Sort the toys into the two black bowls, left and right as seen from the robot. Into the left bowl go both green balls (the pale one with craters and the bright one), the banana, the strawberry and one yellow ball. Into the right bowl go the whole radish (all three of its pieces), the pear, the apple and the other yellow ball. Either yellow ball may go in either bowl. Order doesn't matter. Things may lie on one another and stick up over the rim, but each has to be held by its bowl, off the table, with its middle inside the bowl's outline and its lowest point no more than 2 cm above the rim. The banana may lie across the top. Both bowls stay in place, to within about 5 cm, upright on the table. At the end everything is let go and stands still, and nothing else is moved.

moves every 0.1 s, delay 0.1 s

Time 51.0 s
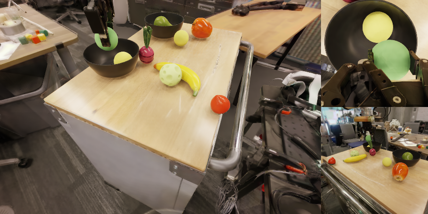C547 R461548358499600504500504400050e577461324

R478536504495490498490
R485531502495490499490
R490525500495491499490
R492521499495492499490
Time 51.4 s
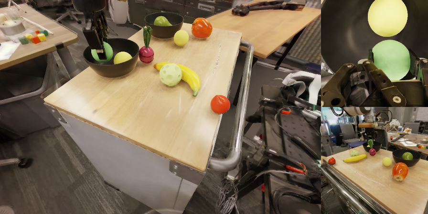C547 R456558359500600504509504400050e570470326

R492515499495494500490
R493514499496494501490
R493514500496493501490
R494514500496493501490
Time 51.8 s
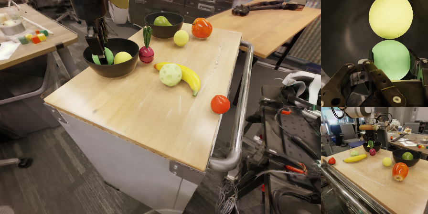C547 R456561359501600504513504401050e569472326

R494516500496492501490
R495515500496493501490
R495514500496494500490
R496512500496496500490
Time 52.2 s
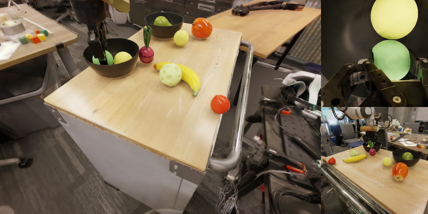C547 R455564359501600503518503402050e568473327

R495509500496497501519
R495507500496497501519
R495506500496497501519
R495506500497497501513
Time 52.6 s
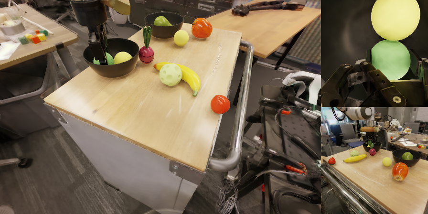C547 R455565359501600503519503402060e568473327

R495506500497498501505
R496506501497498501500
R496505501
R497503500
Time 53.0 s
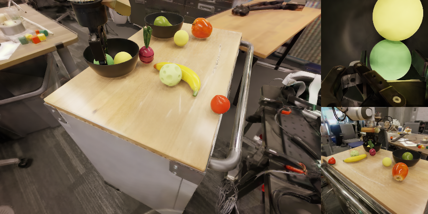C547 R455566359500600501521501402069e568474328

R497501499
R498499498
R500499498
R501499499
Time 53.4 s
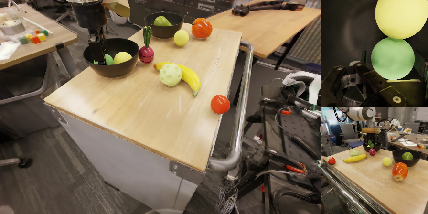C547 R454567359499600500522500402069e567475329

R502499499
R502499499
R502499499
R502499499
R502499499
R502499499
R502499499
R502499499
R502499500
R502499500
R502499500
R502499501
R502499501
R502499500
R502499500
hold
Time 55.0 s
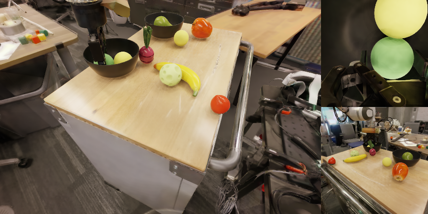C547 R454567359500600500522500402069e568475329

hold
R501490500500497499500
R501481500500492500500
R509469497500488500518
R517460495500486500518
R531465491500486500516
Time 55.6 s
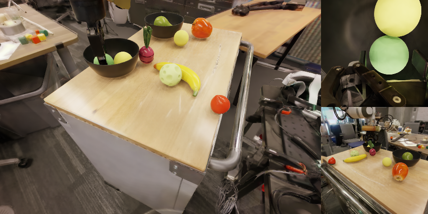C547 R455561359500600500528500404075e569473328

R543473488500486500507
R549482486501487499500
R553491485501488500500
R554496485502488501500
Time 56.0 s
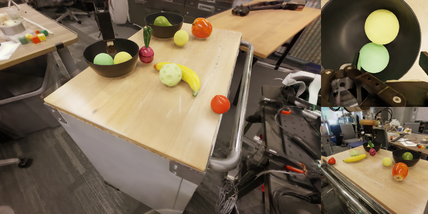C547 R464552356501600498538498408087e576462327

R552500485502488502500
R553502485502487502500
R554503485502487503500
R551503486503487503500
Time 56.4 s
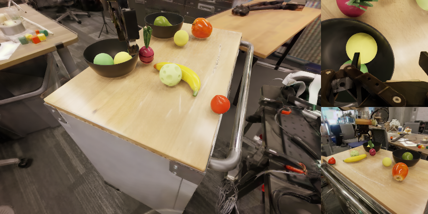C547 R477551352503600498547497412087e587452324

R552502486503487503500
R548502487503487503500
R543501488502487503500
R536501491502488504500
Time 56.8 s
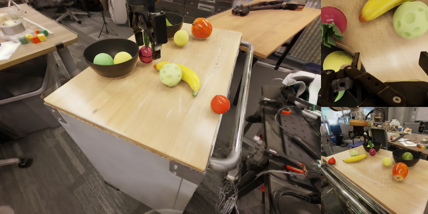C547 R493552347504600498556496417087e598443322

R529501493503489504500
R523502495503490504500
R518502497503491504500
R512501499503492504500
